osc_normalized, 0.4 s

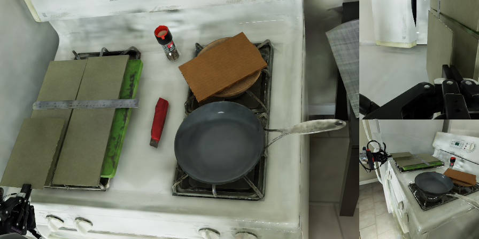R 479 376 91, 98 -18 -4, -4 2 -100, 2. Camera 109 -230 901, 50 22 -84, -5 -96 -28

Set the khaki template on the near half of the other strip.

[0.004, 0.050, -0.025, 0.010, 0.028, 0.019, 1.00]
